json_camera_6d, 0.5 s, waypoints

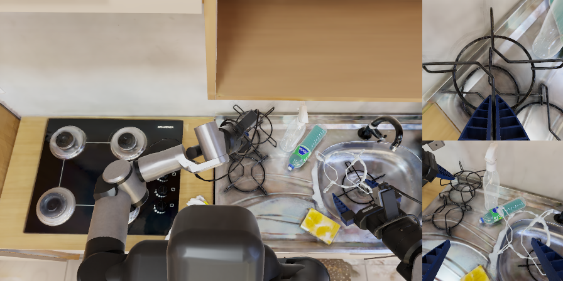R 394 141 940, -31 -49 81, 92 -36 14, 102. L 117 -24 1176, 42 -14 89, 69 69 -22, 5. Camera 1203, -1 -37 -93
{"right": {"position": [0.394, 0.141, 0.940], "rotation": [-0.226, -0.795, -0.563, 0.922, -0.360, 0.140], "gripper": 0.102}, "left": {"position": [0.117, -0.024, 1.176], "rotation": [0.582, -0.714, -0.388, 0.694, 0.686, -0.220], "gripper": 0.005}}

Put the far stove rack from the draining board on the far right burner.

{"right": {"position": [0.394, 0.141, 0.940], "rotation": [-0.226, -0.795, -0.563, 0.922, -0.360, 0.140], "gripper": 0.102}, "left": {"position": [-0.073, 0.010, 1.143], "rotation": [0.621, -0.674, -0.400, 0.626, 0.733, -0.265], "gripper": 0.000}}
